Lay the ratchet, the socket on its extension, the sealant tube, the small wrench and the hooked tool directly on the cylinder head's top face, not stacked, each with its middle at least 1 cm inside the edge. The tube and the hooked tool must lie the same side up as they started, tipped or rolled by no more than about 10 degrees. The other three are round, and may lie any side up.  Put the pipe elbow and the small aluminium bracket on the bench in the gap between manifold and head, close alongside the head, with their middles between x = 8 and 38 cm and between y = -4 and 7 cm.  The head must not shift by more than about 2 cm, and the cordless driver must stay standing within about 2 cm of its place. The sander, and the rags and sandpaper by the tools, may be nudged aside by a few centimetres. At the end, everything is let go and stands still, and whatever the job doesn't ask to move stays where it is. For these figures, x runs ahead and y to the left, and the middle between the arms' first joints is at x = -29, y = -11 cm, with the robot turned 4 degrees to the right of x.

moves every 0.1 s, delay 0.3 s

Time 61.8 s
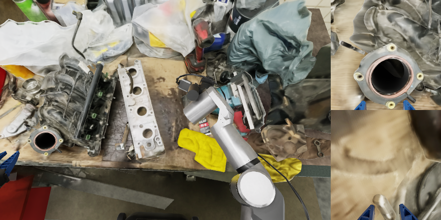C569 R544683352518575563529435570022e553621247 L395623266498570571600499503030e368606170

R511503498499503498500
R510503498499502498500
R508503498499502498500
R506503498499502498500
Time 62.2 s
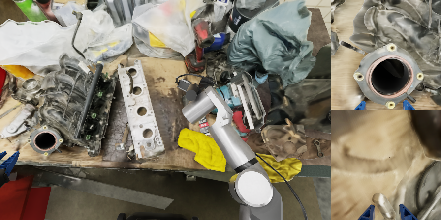C569 R544683352520575563529434569021e552621247 L395623266498570571600499503030e368606170

R504503498
R503502498
R501501499
R500501499
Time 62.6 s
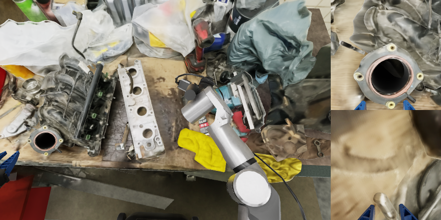C569 R545684352521575562529434570021e551622247 L395623266498570571600499503030e368606170

R498501499
hold
hold
hold
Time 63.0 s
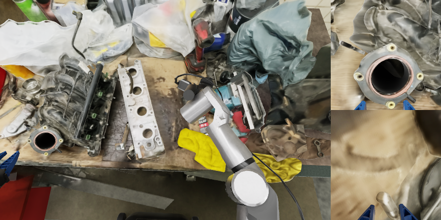C569 R545684351522575562530434570021e550622247 L395623266498570571600499503030e368606170

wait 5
R501500502
R501500504501500499500
R500500503
R499501503502499500500
R500501504
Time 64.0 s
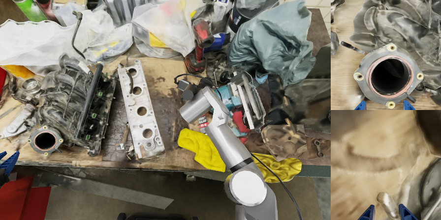C569 R545684352523575562529434569021e549622247 L395623266498570571600499503030e368606170

R502502502
R501503501500500499500
R499505501
R499504501
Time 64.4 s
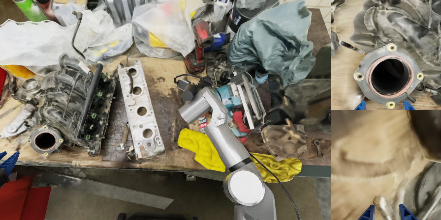C569 R545684353523574564528432568021e548623247 L395623266498570571600499503030e368606170

R501503500
R500503499
R500503499
R500503499
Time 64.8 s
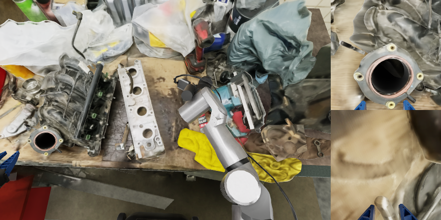C569 R545685354524573564528432568021e547623247 L395623266498570571600499503030e368606170

R500503499
R500503499
R500503499
R500503499
R500503499500500501495
R500503499500500501495
R500502499500500500495
R501502499500500500495
R501502499500500500495
R501501499500500500495
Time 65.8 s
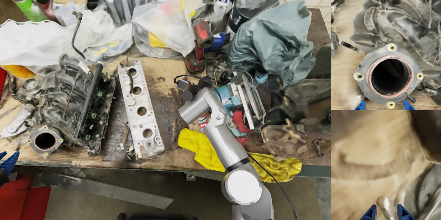C569 R545685354523573564528432568018e547623247 L395623266498570571600499503030e368606170

R501501499500500500508
hold
hold
hold
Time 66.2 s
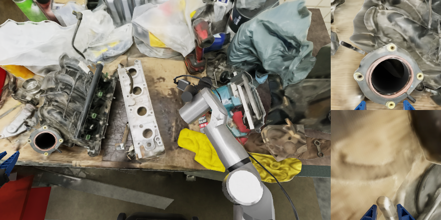C569 R544685354523573564528432567017e548623247 L395623266498570571600499503030e368606170

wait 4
R495501499
R489501498
R488501498
R484501498
R483501498499498501500
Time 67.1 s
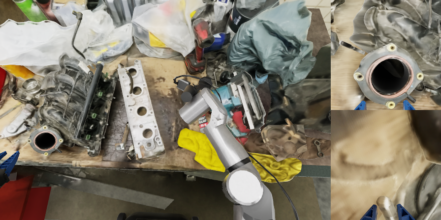C569 R544685353524573564528431567017e547623247 L395623266498570571600499503030e368606170

R484501498
R484501498
R481501497
R482501497
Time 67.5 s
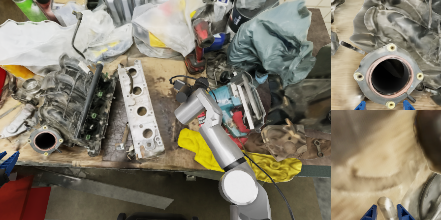C569 R540685353523573564527432568017e544623247 L395623266498570571600499503030e368606170

R484501498500498500500
R484501498
R483501498
R484501498
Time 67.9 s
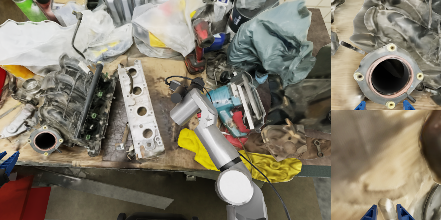C569 R536685352523573564527432568017e542623247 L395623266498570571600499503030e368606170

R485501497
R485501497500498501500
R487501498
R488501498
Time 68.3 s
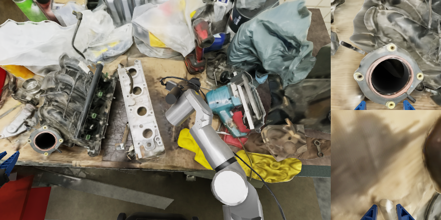C569 R532685352523573565526431568017e539624247 L395623266498570571600499503030e368606170

R489501498
R488501498
R489501498
R489501498
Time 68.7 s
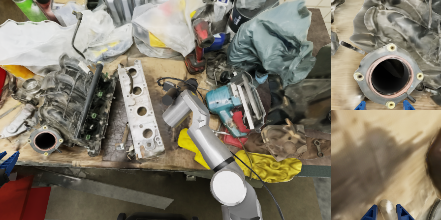C569 R529685352522573565525431568017e538624247 L395623266498570571600499503030e368606170

R490501498
R491501498
R491501498
R490501498499498501500
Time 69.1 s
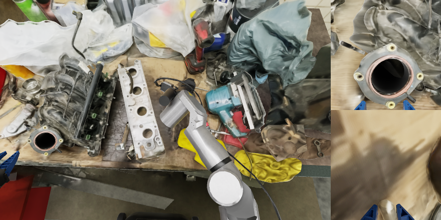C569 R527685351522573565525431568017e537624247 L395623266498570571600499503030e368606170

R490501498
R489501499
R489501499
R488501498
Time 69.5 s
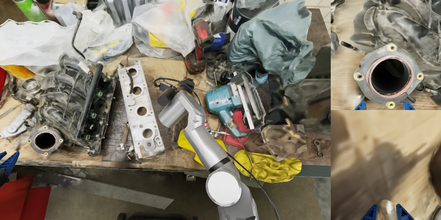C569 R526685351522573565525432569016e536624246 L395623266498570571600499503030e368606170

R489501498
R489501498
R490501498
R492501498
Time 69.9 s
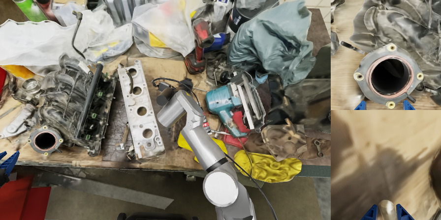C569 R524685351521573565525432569016e534624246 L395623266498570571600499503030e368606170

R493501498
R494501499
R494501499
R495501499
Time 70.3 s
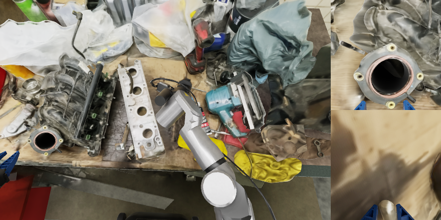C569 R523685351521573565525432569016e533624246 L395623266498570571600499503030e368606170

R495501499
R495501499
R495501499
R494501500500497501500
